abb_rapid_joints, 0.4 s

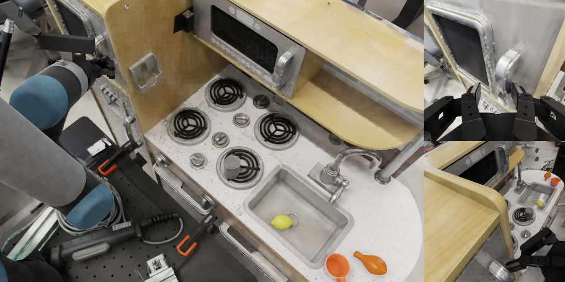R joints -176 -70 153 -220 -56 -21, 396 299 314, 58 60 -56, 68 -73 -9, 43. Camera 202 -289 921, 34 36 -87, 72 -69 0
MoveAbsJ [-176.4,-70.1,152.6,-220.4,-55.8,-20.8], vmax, fine, tool0;
g_MoveTo 43.4;

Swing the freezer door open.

MoveAbsJ [-179.8,-65.3,160.2,-231.7,-48.3,-23.4], vmax, fine, tool0;
g_MoveTo 34.4;
